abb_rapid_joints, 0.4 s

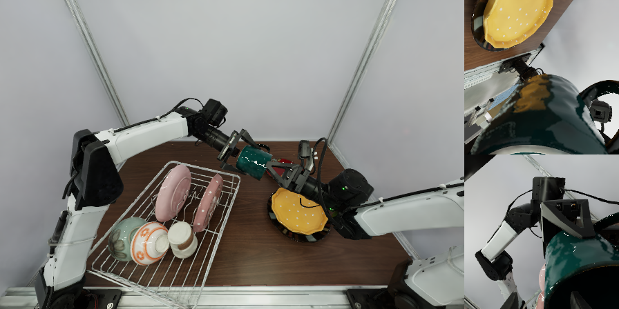R joints 40 87 24 79 -23 56, 258 -101 255, 43 86 26, 67 -12 -73, 43. L joints -40 130 125 -50 62 -84, 311 -51 234, -36 -85 -38, 56 -52 64, 85. Camera -87 6 582, 77 0 -63, 0 -100 0
T_ROB_R: MoveAbsJ [39.7,86.8,23.8,79.3,-23.1,56.4], vmax, fine, tool0;
T_ROB_R: g_MoveTo 42.6;
T_ROB_L: MoveAbsJ [-40.0,129.8,124.5,-49.7,61.6,-84.2], vmax, fine, tool0;
T_ROB_L: g_MoveTo 85.3;

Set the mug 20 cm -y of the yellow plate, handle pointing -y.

T_ROB_R: MoveAbsJ [41.4,89.2,28.4,76.1,-21.7,55.8], vmax, fine, tool0;
T_ROB_R: g_MoveTo 43.7;
T_ROB_L: MoveAbsJ [-40.1,129.5,124.3,-49.7,61.1,-84.0], vmax, fine, tool0;
T_ROB_L: g_MoveTo 44.5;
